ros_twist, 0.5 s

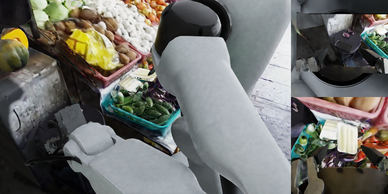R 425 -243 6, 54 20 -82, 35 -94 0, 98. L 294 340 138, 76 -21 -61, -27 -96 -1, 98. Camera -181 541 687, 48 -58 -66, -77 -63 0

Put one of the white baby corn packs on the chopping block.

right_twist: {linear: {x: 0.003, y: -0.012, z: 0.000}, angular: {x: 0.00, y: 0.00, z: 0.00}}
right_gripper: {position: 0.098}
left_twist: {linear: {x: 0.000, y: 0.000, z: 0.000}, angular: {x: 0.00, y: 0.00, z: 0.00}}
left_gripper: {position: 0.098}
